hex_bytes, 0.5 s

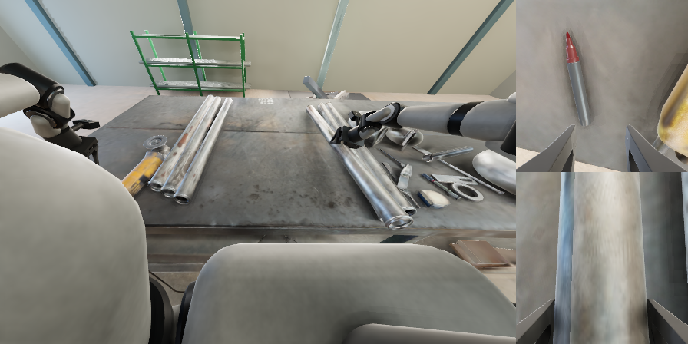R 374 378 559, -18 80 58, 97 25 -5, 56. L -550 333 352, -20 97 10, 97 19 11, 31. Base. Camera 462, 1 72 70, 100 -2 0

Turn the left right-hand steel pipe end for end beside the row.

8D973B69893B7D97E0D498DDA595F677E923A28A45800800800
